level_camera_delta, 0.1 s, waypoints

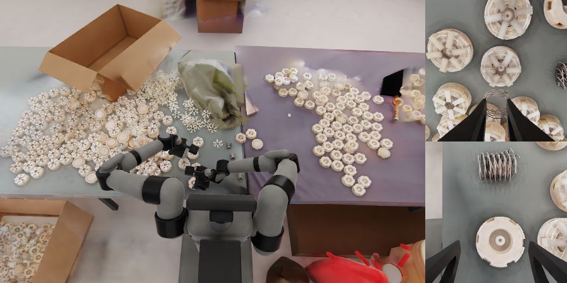R -90 1178 480, -57 82 5, 10 1 99, 68. L -166 1131 611, 9 100 -2, -29 0 -96, 20. Camera 1233, 0 85 52, 100 0 0

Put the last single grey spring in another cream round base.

R534474502500501499501 L505500490499500499493
